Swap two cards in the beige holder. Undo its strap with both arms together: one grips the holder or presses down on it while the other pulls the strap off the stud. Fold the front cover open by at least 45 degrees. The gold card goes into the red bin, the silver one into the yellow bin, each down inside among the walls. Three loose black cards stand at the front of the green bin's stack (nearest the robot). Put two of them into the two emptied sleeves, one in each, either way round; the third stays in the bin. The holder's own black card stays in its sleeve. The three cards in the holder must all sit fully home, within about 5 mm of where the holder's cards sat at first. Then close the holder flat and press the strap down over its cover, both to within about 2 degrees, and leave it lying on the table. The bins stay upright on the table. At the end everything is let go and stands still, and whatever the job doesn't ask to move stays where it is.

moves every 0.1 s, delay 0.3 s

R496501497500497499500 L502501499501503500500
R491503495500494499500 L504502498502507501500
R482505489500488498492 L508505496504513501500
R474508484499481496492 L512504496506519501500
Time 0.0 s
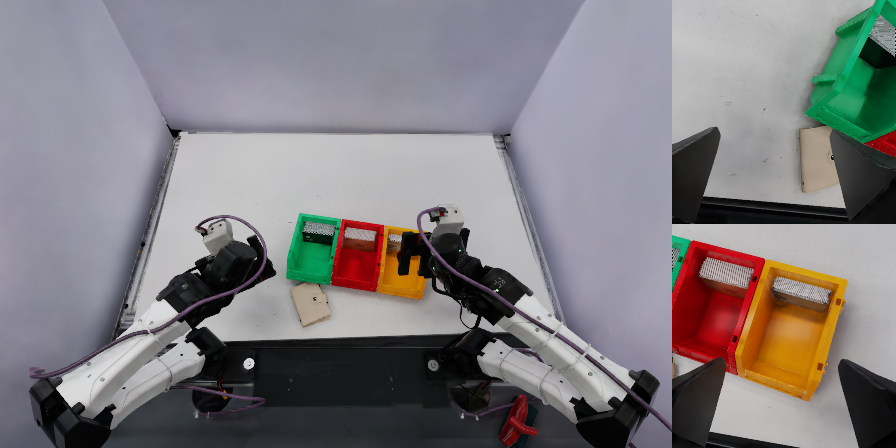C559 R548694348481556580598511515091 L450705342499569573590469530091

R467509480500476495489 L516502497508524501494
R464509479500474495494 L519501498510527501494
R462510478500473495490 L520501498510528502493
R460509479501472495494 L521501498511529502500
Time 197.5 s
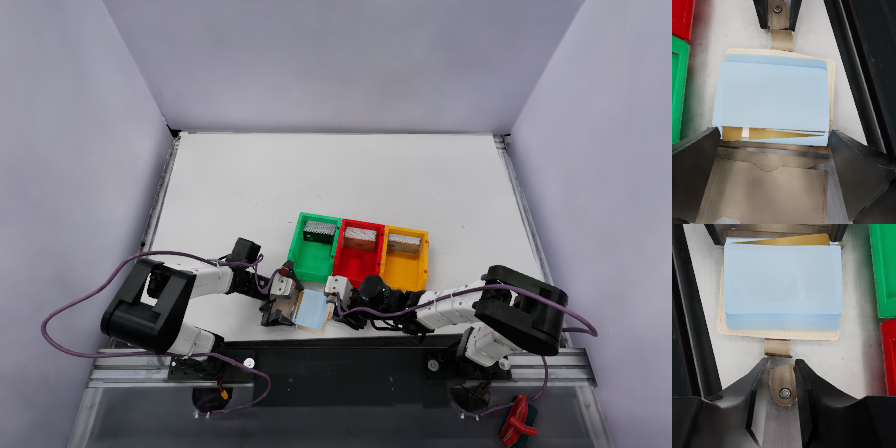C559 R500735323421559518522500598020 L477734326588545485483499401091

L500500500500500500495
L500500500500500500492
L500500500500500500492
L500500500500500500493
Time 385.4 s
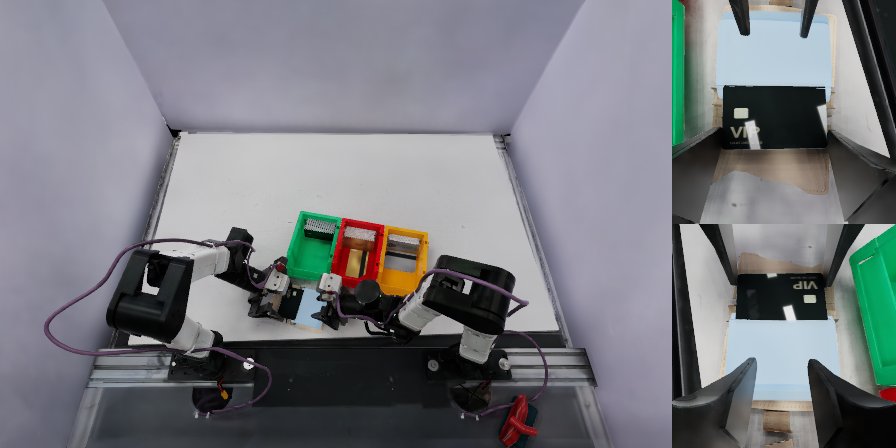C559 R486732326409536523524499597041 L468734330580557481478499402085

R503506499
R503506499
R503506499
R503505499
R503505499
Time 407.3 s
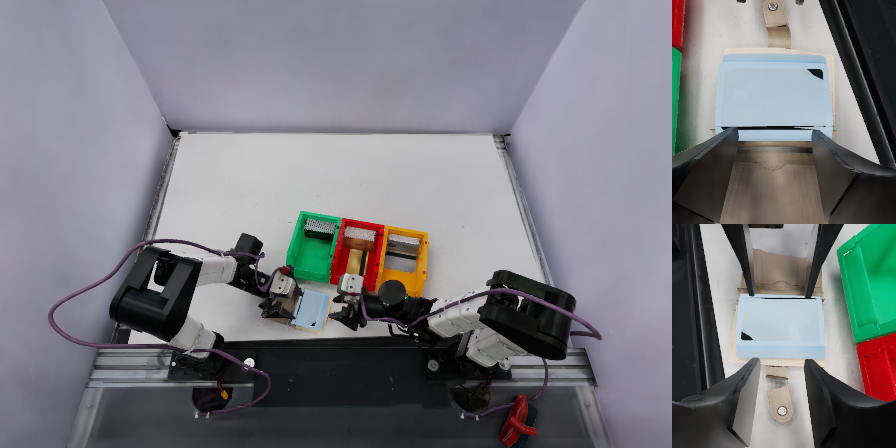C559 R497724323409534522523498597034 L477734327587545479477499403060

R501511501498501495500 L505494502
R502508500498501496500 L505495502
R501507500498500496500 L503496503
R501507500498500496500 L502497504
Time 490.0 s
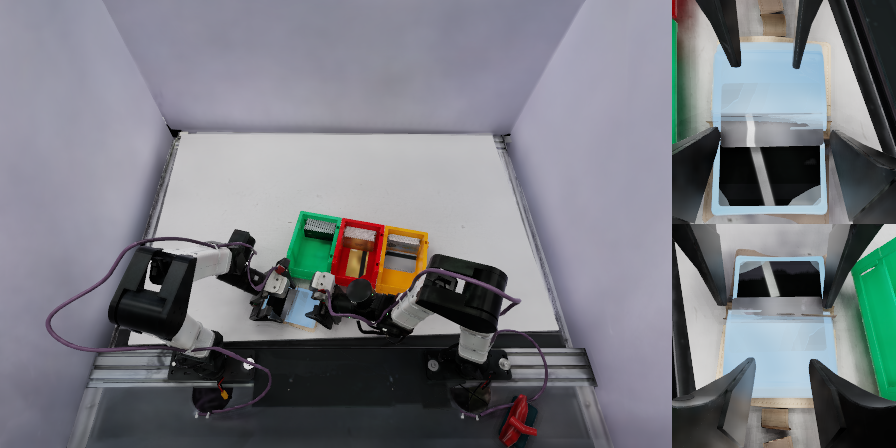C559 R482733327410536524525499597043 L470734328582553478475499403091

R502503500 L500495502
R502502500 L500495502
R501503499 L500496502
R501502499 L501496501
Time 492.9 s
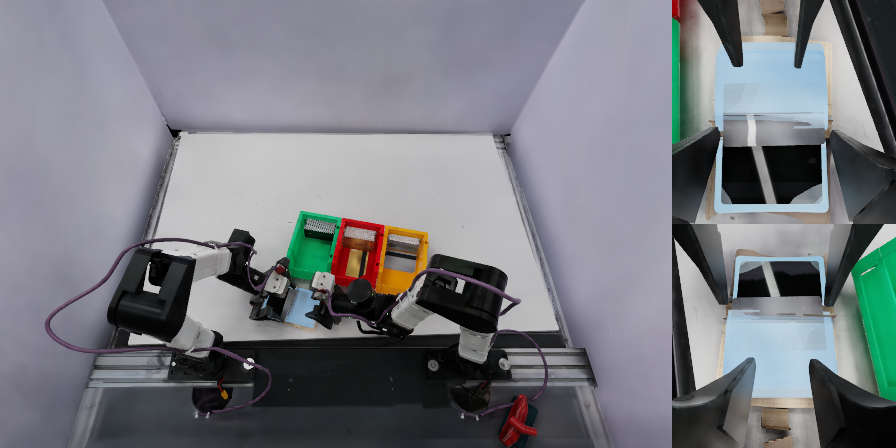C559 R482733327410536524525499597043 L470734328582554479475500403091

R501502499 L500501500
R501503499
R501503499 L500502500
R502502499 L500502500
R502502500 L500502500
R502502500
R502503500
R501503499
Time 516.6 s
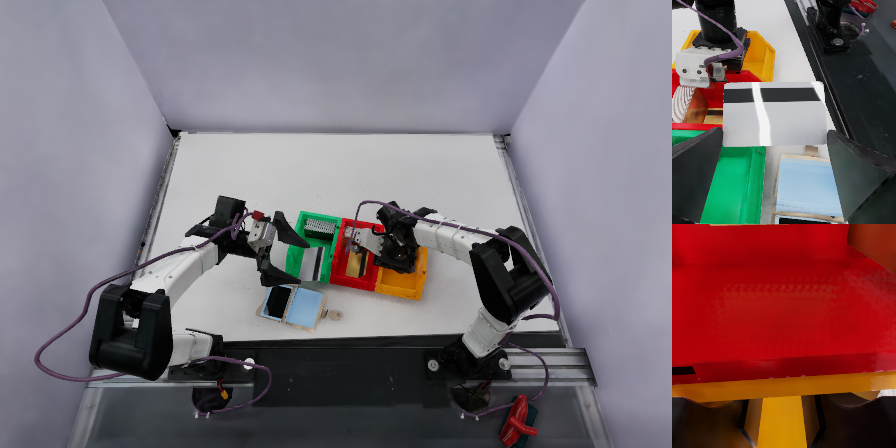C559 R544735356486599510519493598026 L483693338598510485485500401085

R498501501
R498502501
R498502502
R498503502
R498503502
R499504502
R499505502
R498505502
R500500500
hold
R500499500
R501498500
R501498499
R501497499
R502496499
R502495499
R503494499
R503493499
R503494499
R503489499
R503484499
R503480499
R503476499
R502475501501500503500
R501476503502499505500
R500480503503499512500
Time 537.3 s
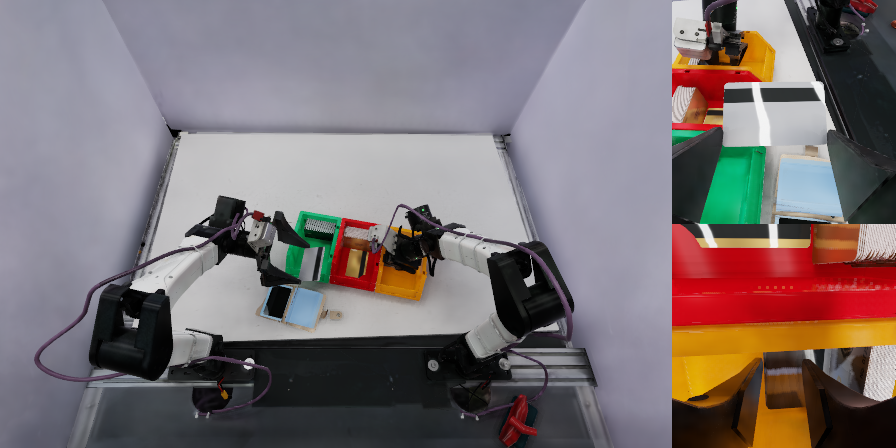C559 R542736361453586520518487597031 L483693338598510485485500401085

R501501502
R501501503
R501500503
R501500503
R501499502
R502499502
R502498502
R502497502
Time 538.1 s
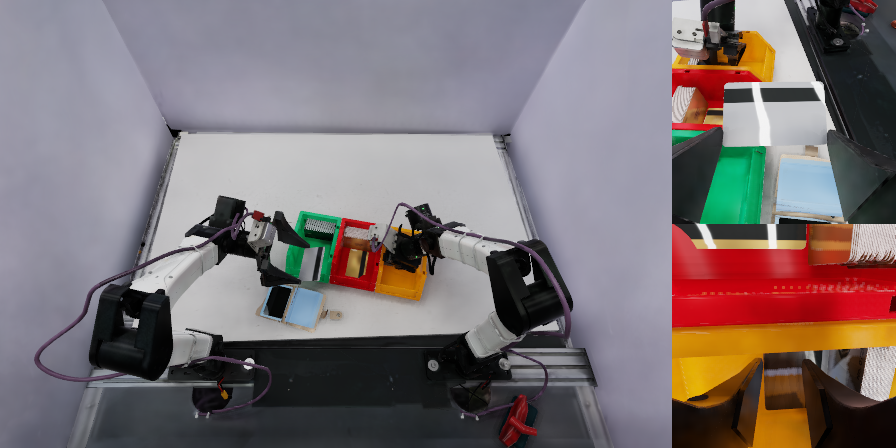C559 R542736361453586520518487597031 L483693338598510485485500401085

R501496502
R501495502
R501494502
R501494502
R501493502
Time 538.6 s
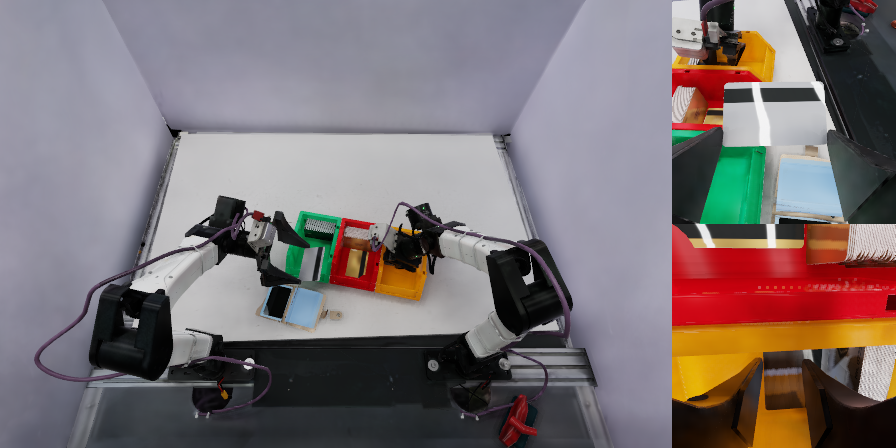C559 R542736362453586520518487597031 L483693338598510485485500401085

R501492502
R501492503
R501491503
R501490503
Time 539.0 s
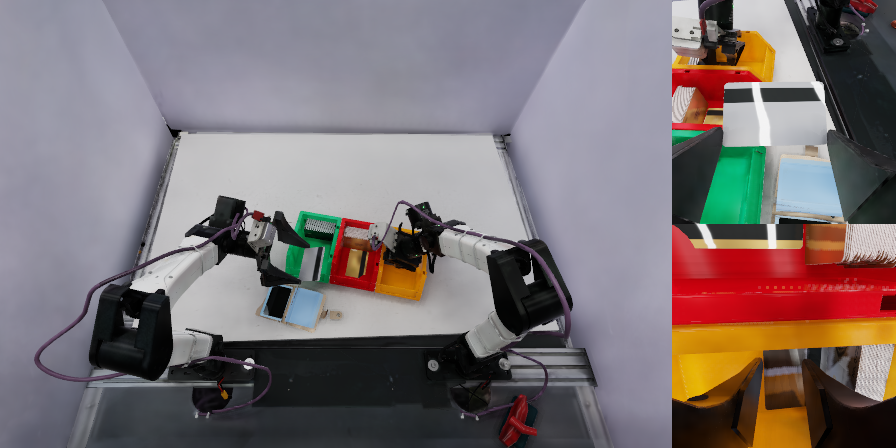C559 R542735362453586520518487597031 L483693338598510485485500401085

R501490503
R501489504
R501488504
R501489504
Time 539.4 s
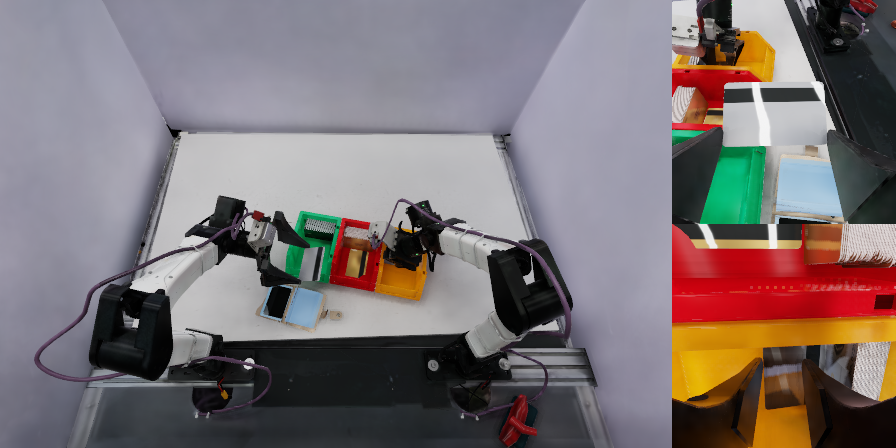C559 R542734362454587519518488598031 L483693338598510485485500401085

R501490504
R501491504
R500491504
R500492504503501500500
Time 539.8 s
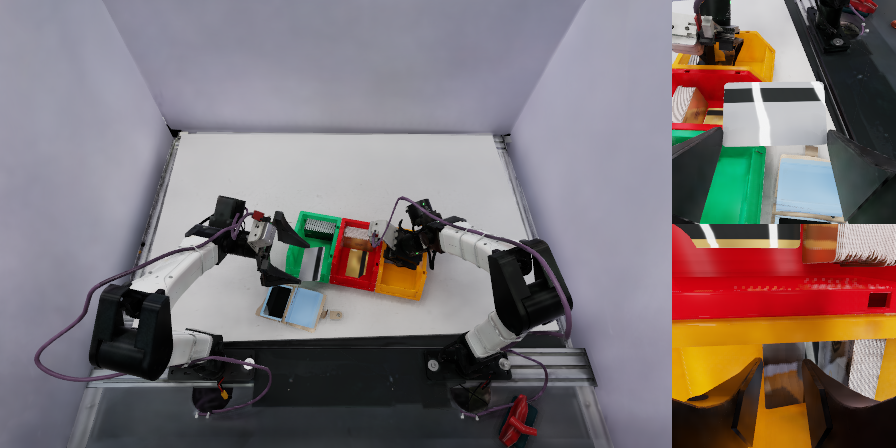C559 R543734362454587519518489598031 L483693338598510485485500401085

R500493503
R500494503
R500497502
hold
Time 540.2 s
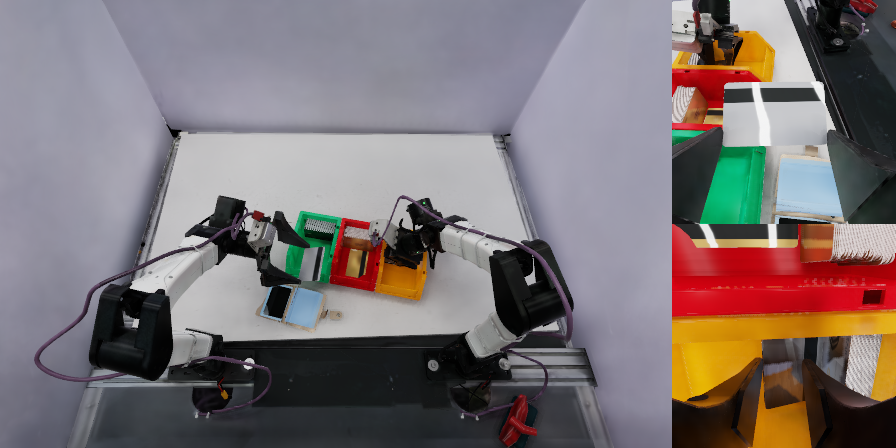C559 R543733362454587519519488598031 L483693338598510485485500401085

hold
hold
R500502501
R500504500
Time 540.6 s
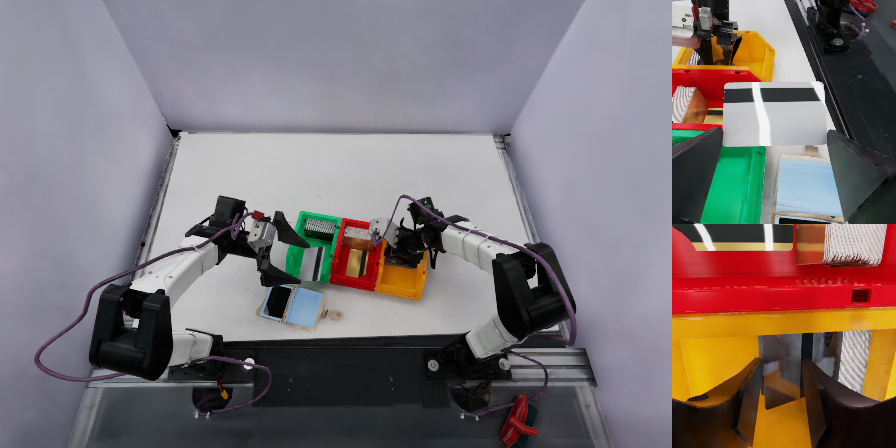C559 R543731363454586521519487597031 L483693338598510485485500401085

R500505500
R500506499
R500507499
R500508499
R500510498
R500511498
R500512497
R500513496
R500513495
R500514495
R500514494
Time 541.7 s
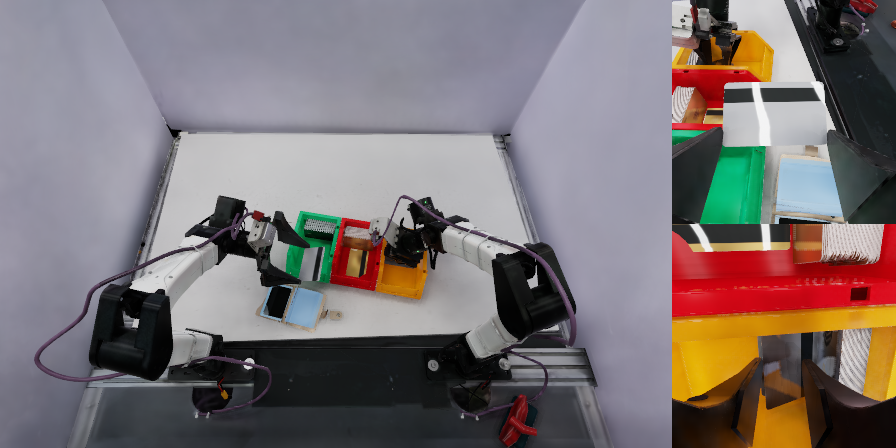C559 R543732363454586522520486597031 L483693338598510485485500401085

R499514493497499500500
R499513493496499500500
R499513492495499500500
R499513492495499500500
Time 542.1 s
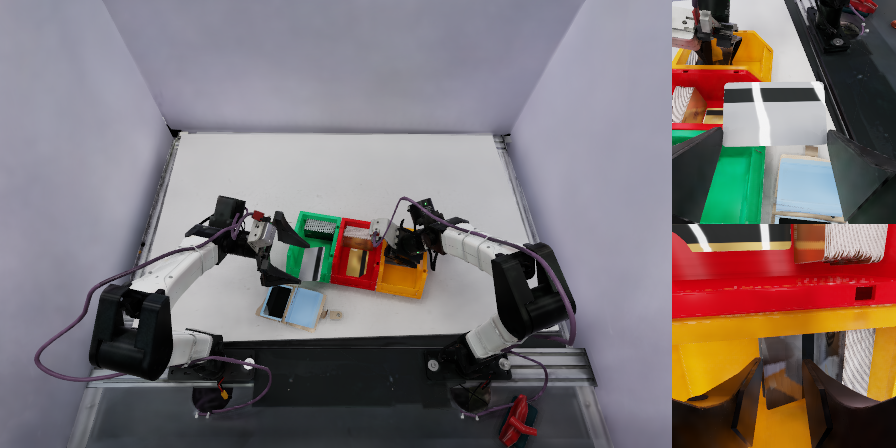C559 R543732363454586523520485597031 L483693338598510485485500401085

R499513492496499500500
R499512493496499500500
R499512493496499500500
R499512493496499500500
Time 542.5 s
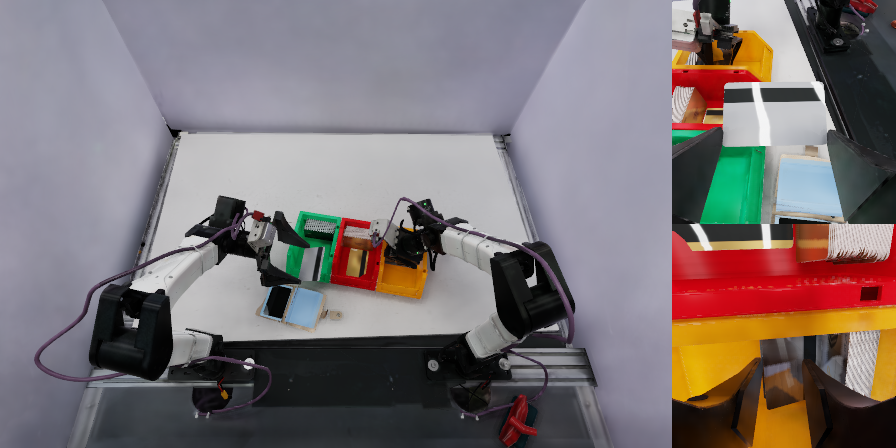C559 R543733363454586522520486597031 L483693338598510485485500401085

R499512493496499500500
R499512493497499500500
R499511493497499500500
R499510493497500501500
R499507494
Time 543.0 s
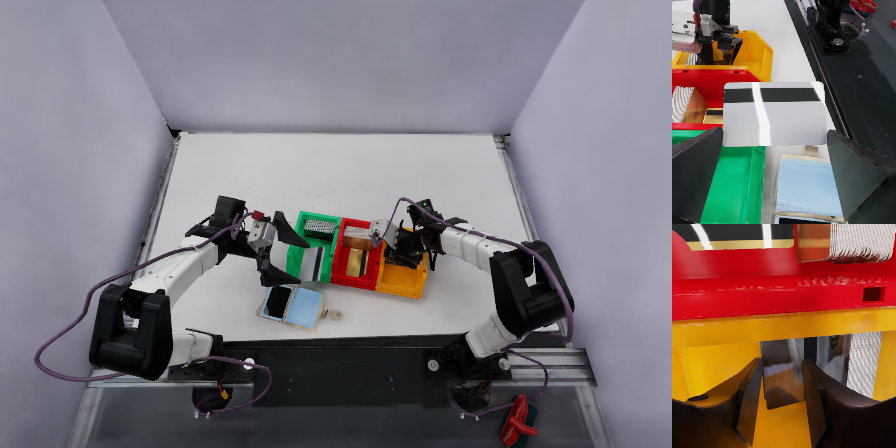C559 R543734363454586521520486597031 L483693338598510485485500401085

R499505494
R499503494
R499502495
R499501495
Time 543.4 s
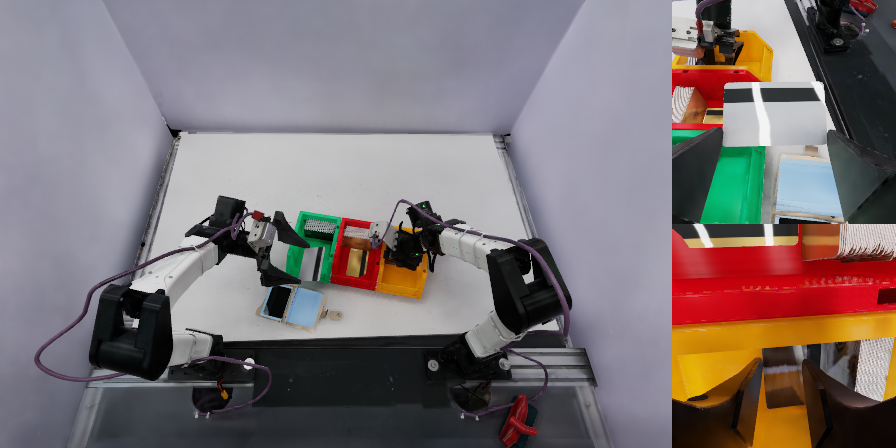C559 R543736363454586521520487597031 L483693338598510485485500401085

R499500496
R499500496
R499500496
R500501497
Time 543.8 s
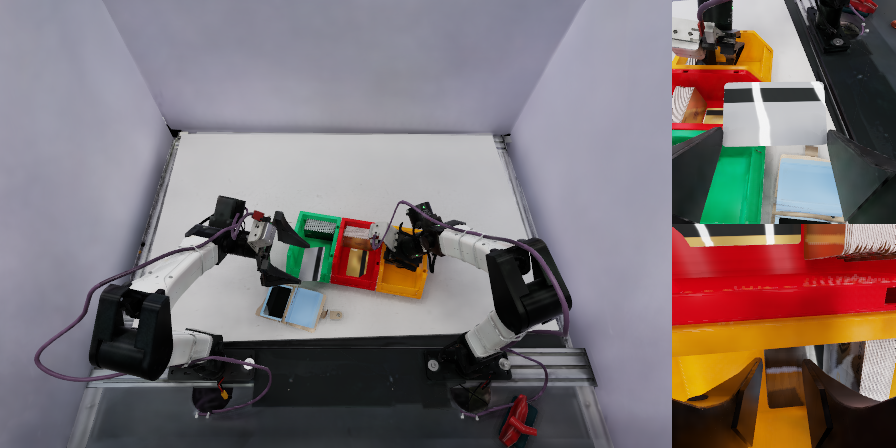C559 R543736362454586521520487597031 L483693338598510485485500401085

R500501497
R501501497
R501501498
R501500498
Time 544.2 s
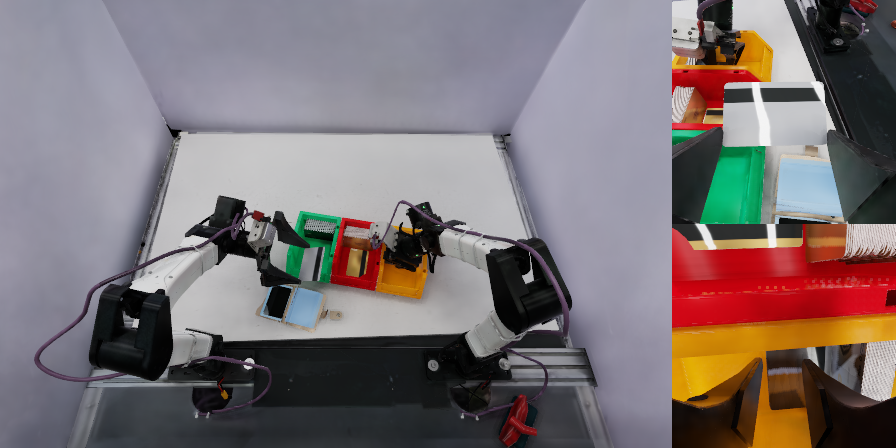C559 R542736362453586520520488597031 L483693338598510485485500401085

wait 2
R501500499
R501500500
hold
R501500501
R501500502
R501500503
R501500503
R501500504
R501500505
R501500505
R500500505
R500500504
R500500504
R500500504
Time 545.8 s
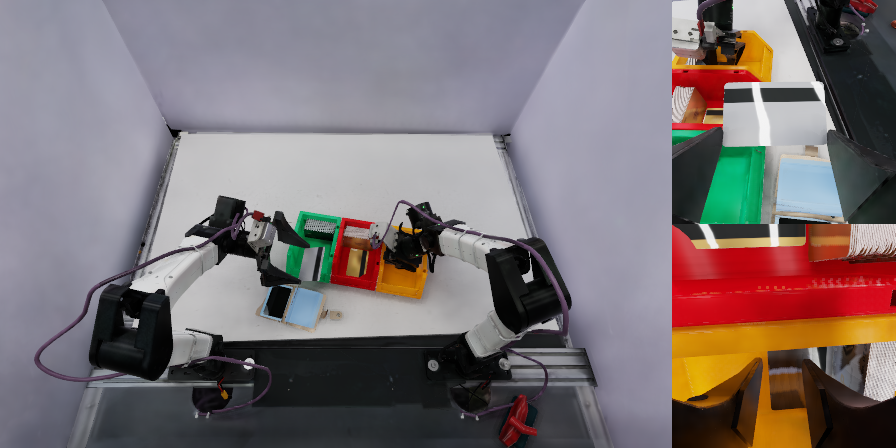C559 R543736361453586519520489597031 L483693338598510485485500401085

R500500504
R500500503
R501500503
R501500503
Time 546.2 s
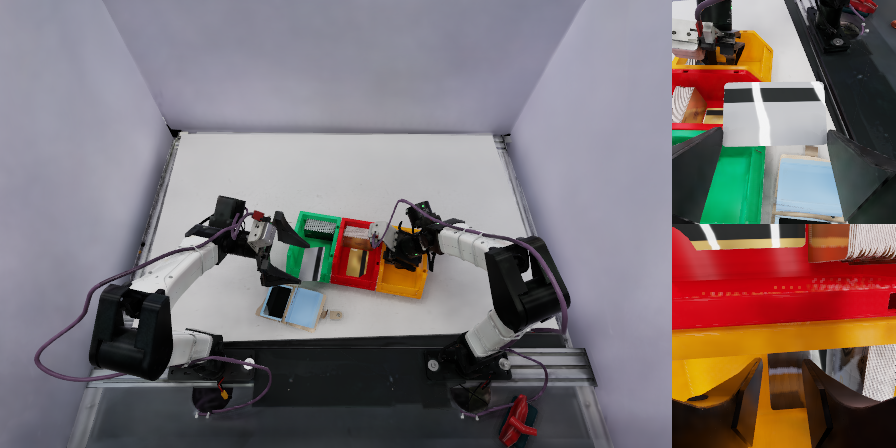C559 R542736362453587518520490598031 L483693338598510485485500401085

R501500503
R501500502
R501500503
R501500503
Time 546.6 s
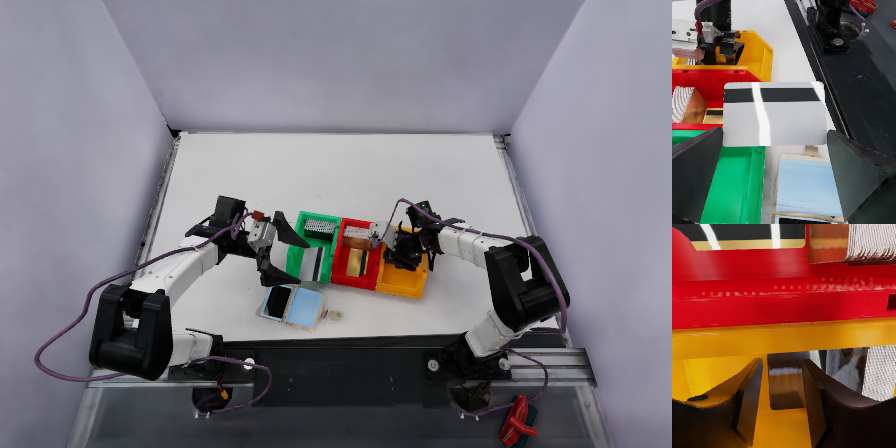C559 R542736362453586518519490598031 L483693338598510485485500401085

R501500503
R501500503502500499500
R501500503503500499500
R501499503504500499500
R501499503504500499500
R501500503503500499500
R501499503503500499500
R501499503503500499500
R501499504504500499500
R501499503503500499500
R501499503503500499500
R501499503504500499500
R501499504504500499500
R501499504503500499500
R501500504503500499500
R501500503503500499500
R501499503503500499500
R501499503503500499500
R501500503503500499500
R501500503503500499495
R502500503503501499495
R502500503503501499500
R502500502
R502500502
R502500502
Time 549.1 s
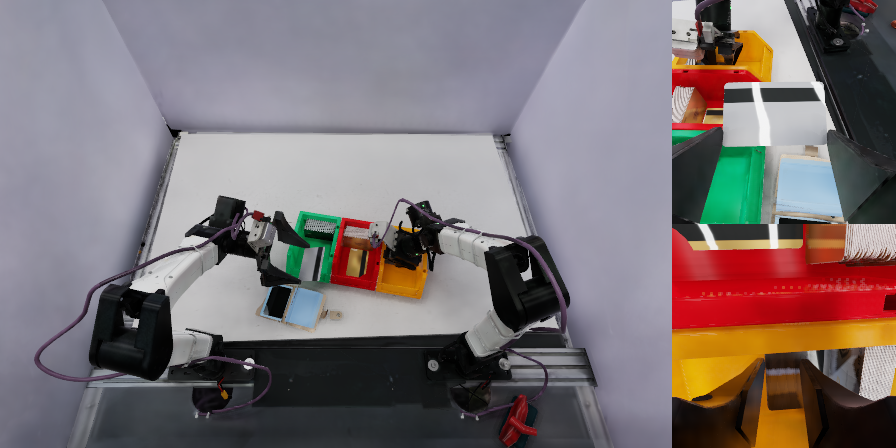C559 R542736362453586519519489598028 L483693338598510485485500401085

R502500502
R502500502
R502500502
R502500502
R502500502
R502500502
R502500502
R502500502
R502500502
R502499502
R502500502
R502500502
R502499502
R502498502
R502497502
R502497502
R502496502
R502495502
R503494502
R503493503
R503492503
R502491503
R502490503
R502489503
R502488503
R502486504
R502485504
R501484505
R501483505
R500482506
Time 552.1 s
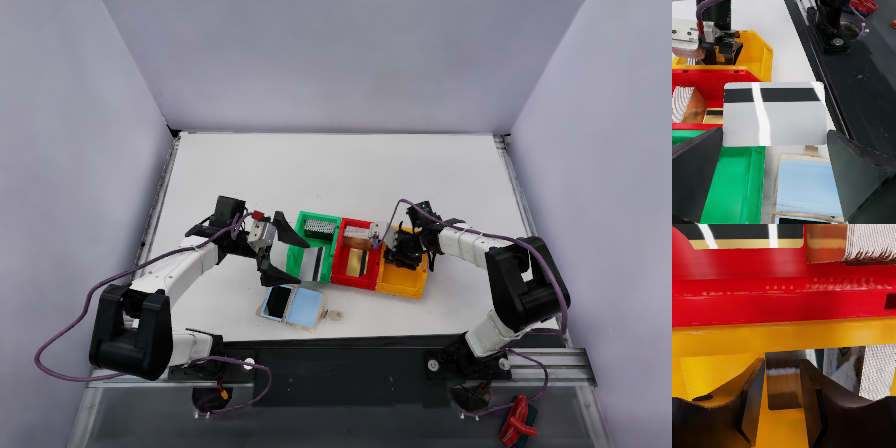C559 R543736362453586519518489598028 L483693338598510485485500401085

R500482506
R499483506
R499484506
R499484506
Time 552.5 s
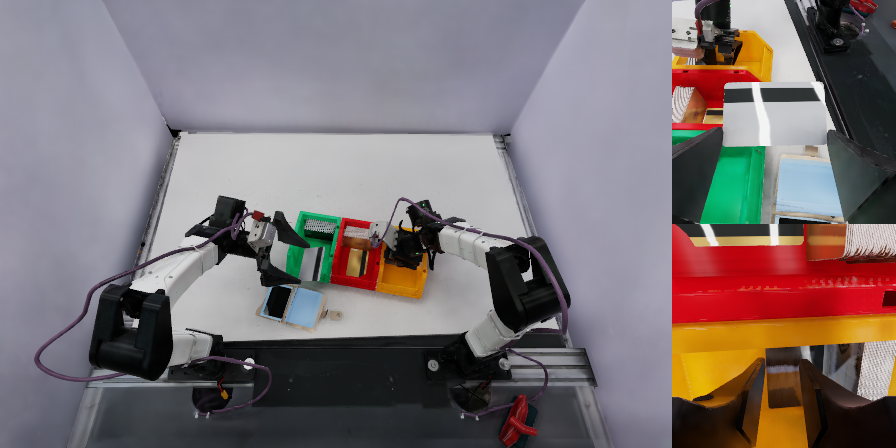C559 R543735362454587518518489598027 L483693338598510485485500401085

R499485506
R500485506
R499486506
R499490505
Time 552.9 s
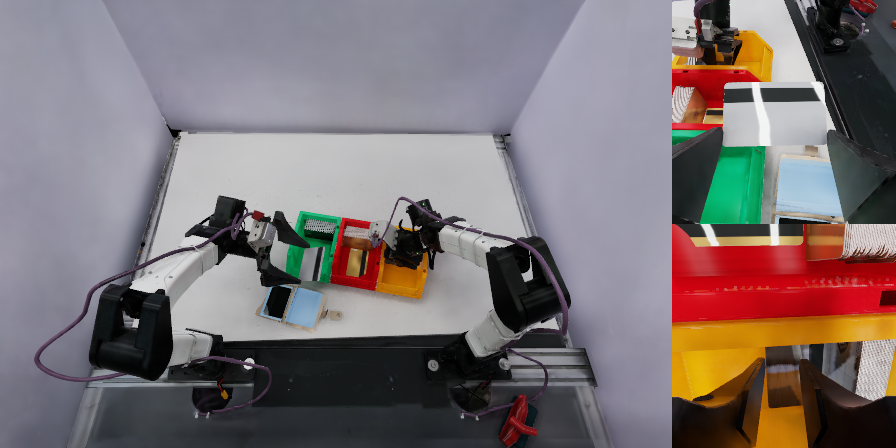C559 R543735362454587518518489598027 L483693338598510485485500401085

R500496504
R500499503
R500500503
R500500503
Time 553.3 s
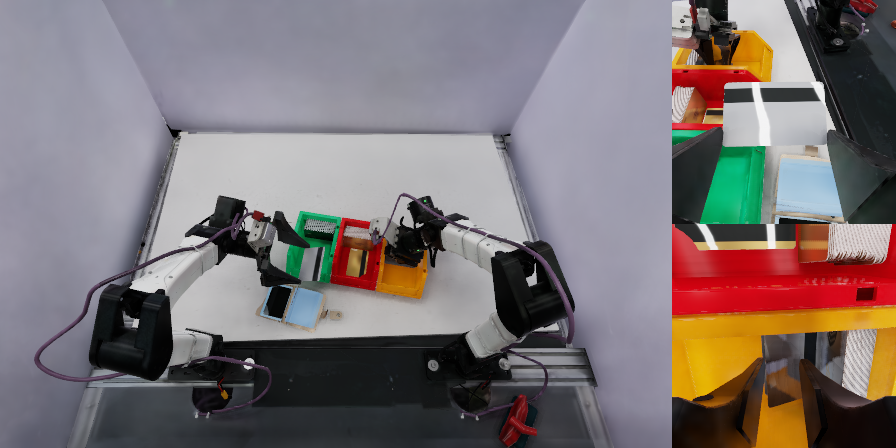C559 R543731363454586520518488598027 L483693338598510485485500401085

R500500503
R500500503
R500500503
R500500503
R500500502
R500500502
R500500502
R500500502
R500500502
R500500502
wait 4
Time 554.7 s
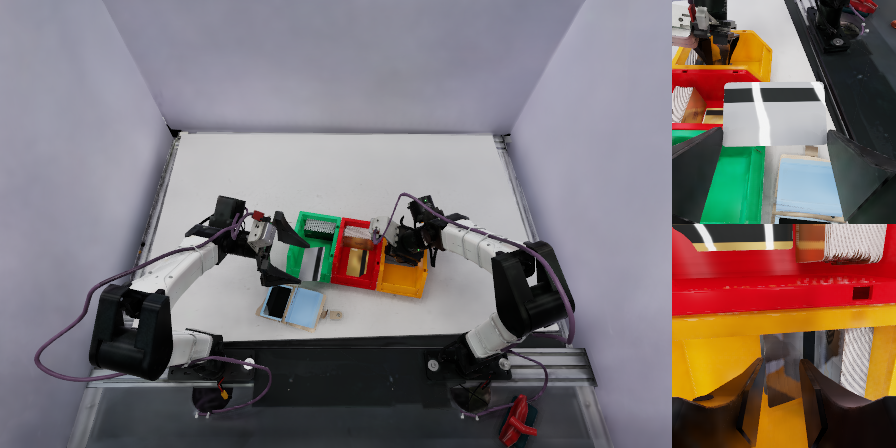C559 R543731363454586520519487597027 L483693338598510485485500401085

hold
R499499500
R500498501
R500497501
R500495501
R500495500
R500495499
R501496498
